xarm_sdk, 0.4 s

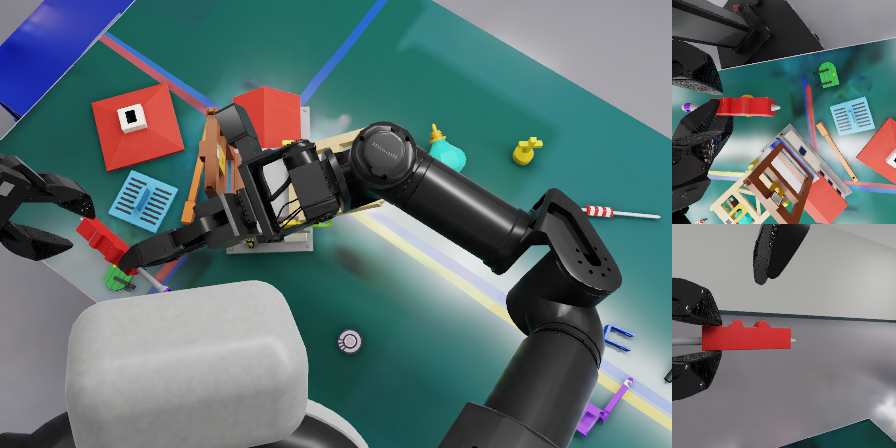R 256 160 304, -36 88 -30, 29 -20 -94, 24. L 277 208 377, 4 -33 -94, 78 -57 24, 37. Camera 78 -111 1114, 29 2 -96, 6 -100 0
right.set_servo_cartesian([255.9, 159.8, 303.9, -107.7, -10.9, 25.8])
right.set_gripper_position(220)
left.set_servo_cartesian([277.2, 208.3, 376.5, 165.9, 13.4, 50.4])
left.set_gripper_position(339)

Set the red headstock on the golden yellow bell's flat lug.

right.set_servo_cartesian([257.1, 161.2, 321.7, -103.5, -8.6, 24.6])
right.set_gripper_position(0)
left.set_servo_cartesian([277.1, 207.9, 376.3, 166.1, 13.4, 50.2])
left.set_gripper_position(340)
